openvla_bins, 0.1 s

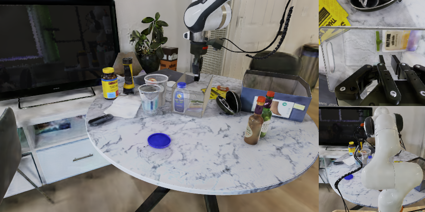R 178 -134 942, 3 89 46, -35 44 -83, 21. Camera 460, 1 -89 -46

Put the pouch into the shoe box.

128 141 134 128 128 128 62
